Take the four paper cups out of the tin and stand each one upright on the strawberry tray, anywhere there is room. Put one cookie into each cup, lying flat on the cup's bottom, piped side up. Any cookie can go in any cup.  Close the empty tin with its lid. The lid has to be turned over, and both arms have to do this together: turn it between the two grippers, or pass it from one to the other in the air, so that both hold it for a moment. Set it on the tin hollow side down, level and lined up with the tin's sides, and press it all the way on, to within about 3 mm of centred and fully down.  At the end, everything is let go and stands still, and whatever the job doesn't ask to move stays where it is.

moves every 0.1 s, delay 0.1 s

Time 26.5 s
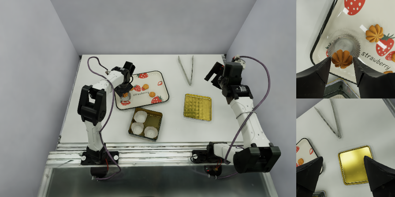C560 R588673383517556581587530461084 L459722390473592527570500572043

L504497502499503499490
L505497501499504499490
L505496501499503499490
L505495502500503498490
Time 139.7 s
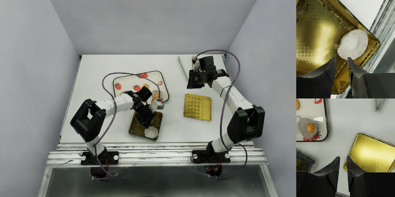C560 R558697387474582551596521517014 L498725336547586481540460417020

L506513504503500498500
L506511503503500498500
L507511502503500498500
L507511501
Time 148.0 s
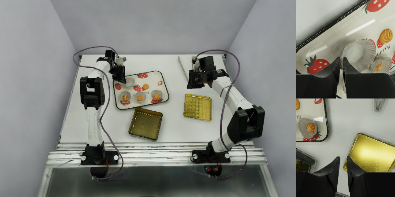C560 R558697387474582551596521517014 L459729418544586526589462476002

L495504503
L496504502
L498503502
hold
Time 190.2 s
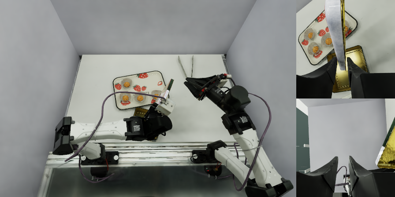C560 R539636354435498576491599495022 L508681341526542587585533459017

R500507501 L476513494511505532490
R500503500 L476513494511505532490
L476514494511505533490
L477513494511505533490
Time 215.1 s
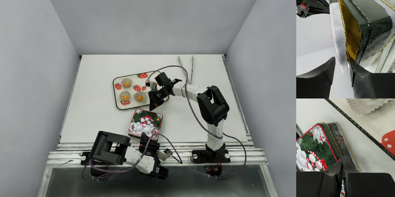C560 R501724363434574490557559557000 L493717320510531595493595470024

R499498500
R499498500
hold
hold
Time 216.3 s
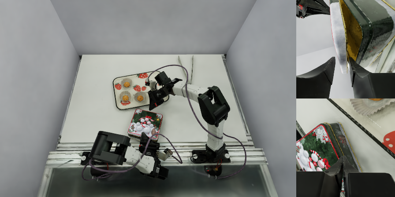C560 R500722362434574490557559558000 L493717320510531595494595469024

R502501499 L499521499
R502502499 L499529498
R502502499 L499534498
R502506499 L498529498
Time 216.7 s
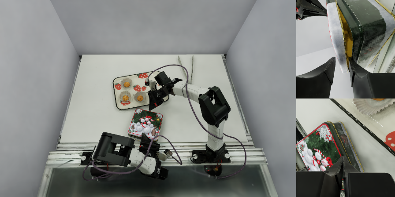C560 R500721362434574490557559558000 L494719321510528595490596473023

R502510500 L497528497495498498500
R502514500 L495527496492497496500
R502518499 L495528496491497496500
R505513510 L495528496491497496500
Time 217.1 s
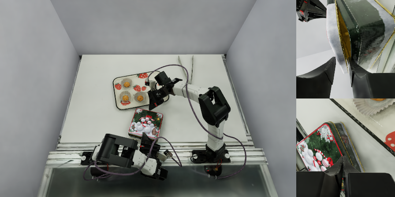C560 R500721362433574490556559558000 L494719321511524596488597478022

R509509519 L495528496491497496500
R510494523 L492525488491496496500
R510482524 L490522480491496496500
R510480517497500498500 L488520475491496496500
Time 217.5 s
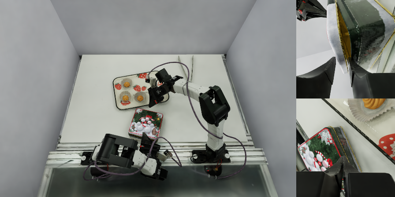C560 R500717367432573493557558559000 L494719321512523597488597478022

R510473511495498498500 L488502471490496497500
R512469510494498497500 L485484472490494496500
R511481507494498497500 L485477478491494497500
R510499502493498497500 L486472485495495498500
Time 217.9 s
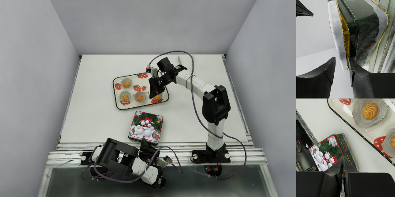C560 R501702374431572496556557560000 L494718313513528595491596473023

R509519494491498496500 L487473492497496499500
R507525493491498496500 L489478495499497501500
R504522498494498497500 L491482495
R503521499495498498500 L493484496
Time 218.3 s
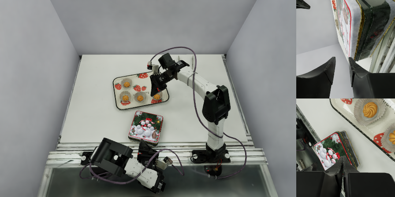C560 R502699374432573494557557559000 L492712310511530595493595470023

R502519500496499499500 L494485496
R502511501 L494485496
R502504500 L495485496
L495487496
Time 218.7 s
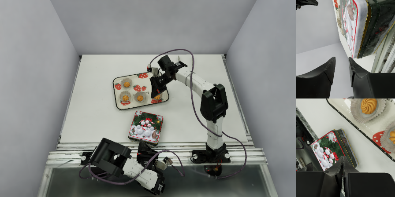C560 R503704373434574490557559557000 L491709309510530595492595470023

L495490497
L495493498
R498498502 L496495499
R498498502 L496495499
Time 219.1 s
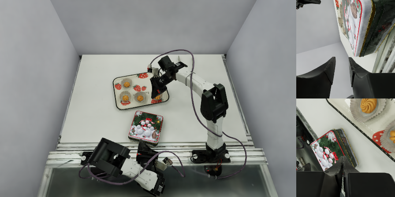C560 R504704373434574490557559557000 L491707308510530595492595471023

R499498501 L497495499
R499498501 L497496499
L498498499
hold
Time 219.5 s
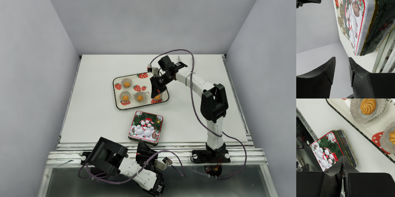C560 R503704374433574490557559557000 L490706308510531595493595469023

hold
hold
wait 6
R499510490500499500500 L504508503
R498521480 L508516505
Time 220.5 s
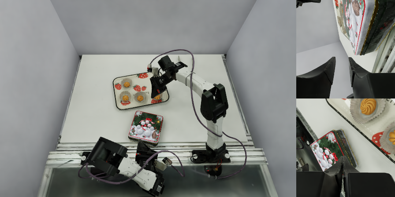C560 R503704374433574490557559557000 L490706308510531594493595469023

R497530472500498499500 L511523507
R496519477 L511522506
R492511489505499502500 L510522508
R493508498507501503500 L508519508
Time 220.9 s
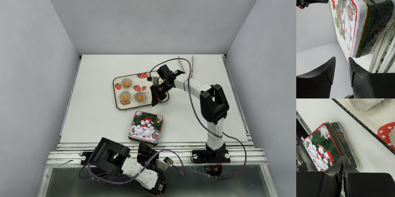C560 R504715365436575485557560556000 L492710308509533594495594467023

R496512498506501503500 L507518508502502502500
R497513497504501501500 L505517509503502503500
R497508499504501501500 L505514508504502503500
R496504499504501501500 L504510507504502502500
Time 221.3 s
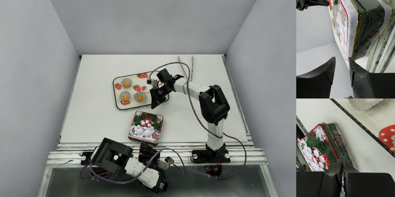C560 R503720364434574486556560557000 L493714309508534593496594466023

R497505498503501501500 L503507507504503502500
R498506496 L502505506504503502500
R498505495 L502504507504503502500
R497505495 L502503506504502502500
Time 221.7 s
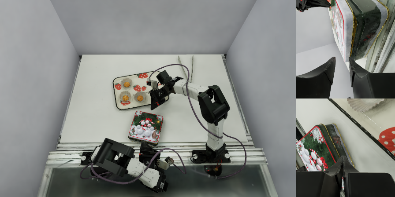C560 R503723363434574487556560557000 L494715309509534594495594466023

R497505495 L502503505503502502500
R498503496 L502502503502501502500
R499501498 L501501502
R500499499503501499500
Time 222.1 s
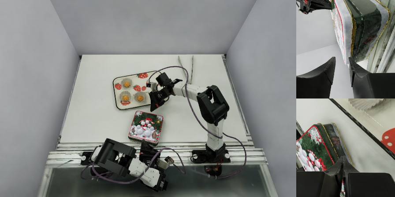C560 R502725362433573487555560557000 L494716310510532594493595469023

R500498500503501499500
R500498499
R501498500
R501497501
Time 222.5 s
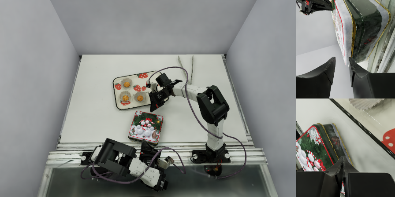C560 R502725361434574487556560558000 L494716311510532594493595469023

R501497502
hold
hold
R500502499
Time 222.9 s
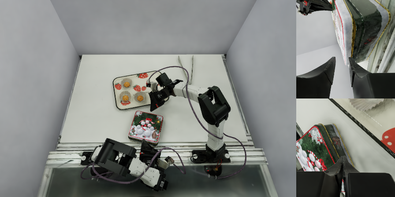C560 R502724362434574490556558559000 L494716311510532594493595469023

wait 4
R499500495 L499500501
R498500491 L499499502
R497500490 L500499504
R497497493 L502499507
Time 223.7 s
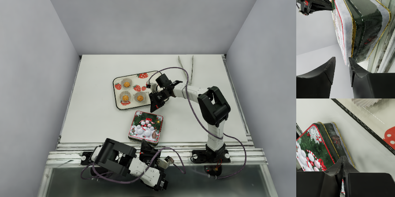C560 R502725360434575489557558558000 L494716311510531594492595469023

R497495497 L504499508
R498496497 L505499508
R498497497 L506497505500502496500
R498497497 L507496503500502495500
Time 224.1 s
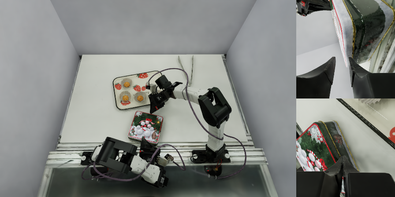C560 R502725359434575489557558558000 L493717313507532595489594469023

R498497495 L507494502500502494500
R498496493 L507493500500501494500
R498494492 L506493499500501494500
R498492491 L506493498500501494500
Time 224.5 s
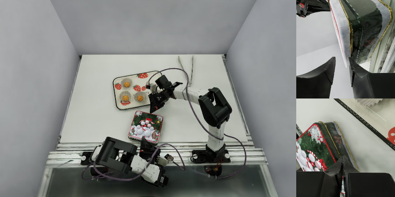C560 R501725359434575491557557559000 L493717314507532594488594469023

R497490490 L505493497500501494500
R498491490497499501500 L505493497500501493500
R498493490496499501500 L505493497500501494500
R498495489496498501500 L505493498500501494500
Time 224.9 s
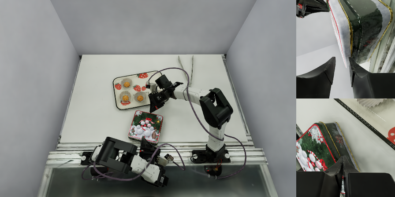C560 R501723359434575493557556560000 L493717314507532594488594469023

R498496489496498501500 L505493498500501494500
R498496489496498501500 L505493498500501494500
R498496489496498501500 L505493499500501494500
R499497490496498501500 L505493499500501495500
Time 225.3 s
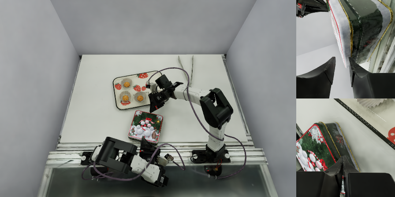C560 R501723359434575493557556560000 L493717314507532594490594468023

R499497490496498500500 L504493499501501496500
R499498491496499500500 L504495500
R499498491496499500500 L503497500
R499498493497499501500 L504497501
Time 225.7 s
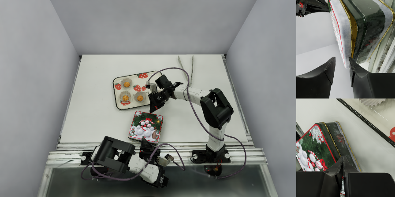C560 R501723359434575492557556560000 L494716313509533594493594468023

R499498495497499501500 L503497501
R499498495497499501500 L502498502
R499499495497499501500 L501499502
R499499495497499501500 L501499502
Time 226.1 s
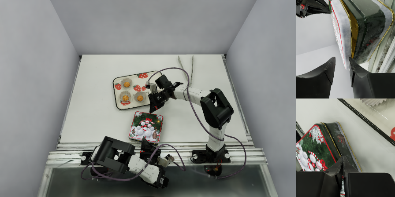C560 R501722358434575492557556560000 L494716313509532594494595468023

R499499495497499501500 L501499502
R499499494497499501500 L499500501
R498499493497499501500 L498500501
R498499492497499501500 L496501500
R498499491497499501500 L494502499
R498499491 L494502500
R498499492 L494502501
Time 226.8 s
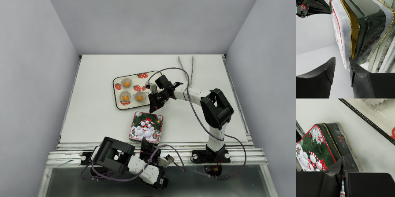C560 R501722358434575492558557559000 L495716312510532594495595468023

R499500493 L494502502501500503500
R499501493 L494502502501500503500
R499502493 L494502502501500503500
R499501494 L494502502501500504500
R499501494 L495502502501500503500
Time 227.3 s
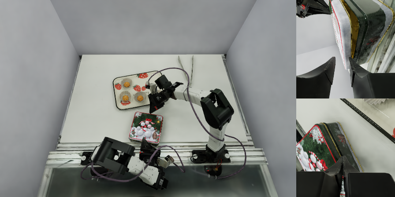C560 R501722358434575492558557559000 L494716312511532594495595469023

R499501494 L495502503501500503500
R499501494 L495502503501500503500
R499501494 L496503502501500503500
R499500494 L498504501500500503500
R499500493 L498508501
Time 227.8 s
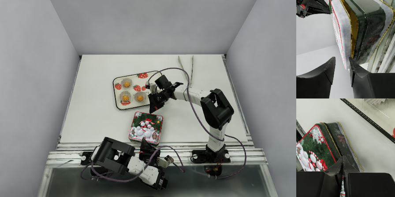C560 R501722358434575492558557559000 L494716312511532594495595469023

R498500494 L498511501
R499500493 L498515501
R498500493 L498518501500500503500
R498501493 L497521501501500503500
R498501493 L497522501501500504500
R498501493 L497519501501499503500
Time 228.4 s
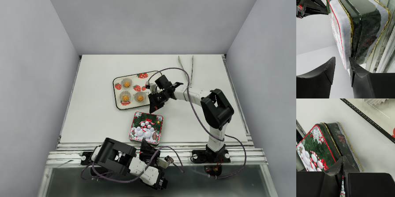C560 R501722358434575492557557559000 L494718312511532594495595469023

R499504493 L497514501
R499507493 L497510501
R499510493 L497509501
R498512493 L497509501
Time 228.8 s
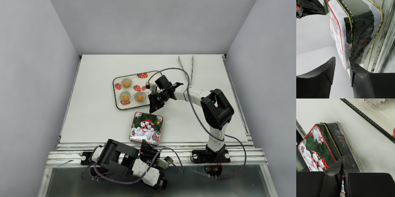C560 R501722358434575493557557559000 L494720311511531594495595469024

R498510493 L497508501
R498509493497498500500 L497508502
R498508493497498500500 L497508502
R498507493497498500500 L497508502
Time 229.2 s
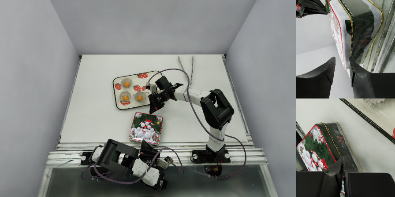C560 R501723357434574493557557559000 L494720311511531594495595469024

R498507493497498500500 L497508501
R498507493497498500500 L497508502
R498507494497498500500 L497508502500500503500
R498507493497498500500 L497508502
R498509493497498500500 L497510502
R498510493497498500500 L497511502
R499512493497498500500 L497512501
R499513493497498500500 L498513501500500503500
R497511497497499500500 L496512505500500503500
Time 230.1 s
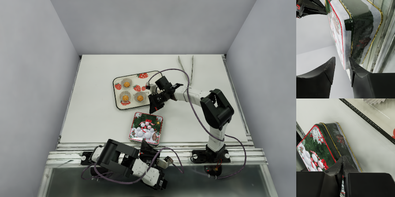C560 R501723358433574493557557560000 L494721311511531594495595469024

R496509501497499500500 L494510509500500504500
R494507503496498499500 L493509512500500503500
R494507505496498499500 L493507513
R496509504495498498500 L495505512
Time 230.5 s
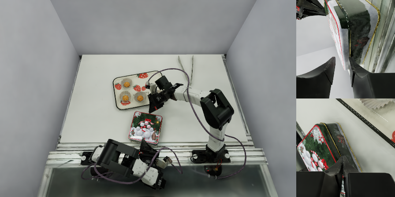C560 R499722359432573494556557560000 L493721313512530595492595471024

R498512503495499498500 L496503511498498499500
R499514502494499497500 L497502511
R499514503494499497500 L496501511
R501515501494499497500 L497502510
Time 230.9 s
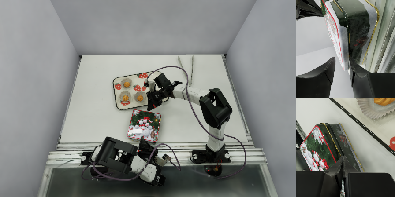C560 R497721361432573495555557561000 L492722315511531594493595470024

R503516499494499497500 L499502507
R504516497494499497500 L500502505
R504516496494498497500 L500502505
R503516496494498497500 L499502505
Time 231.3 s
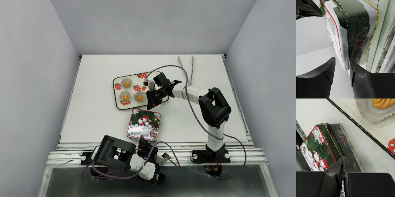C560 R497720362432573495556557561000 L491722316510532594493595469024

R503516496494498497500 L499501505
R503517496494498497500 L499502505
R504517496495498497500 L499501504
R503517496495498497500 L499501504
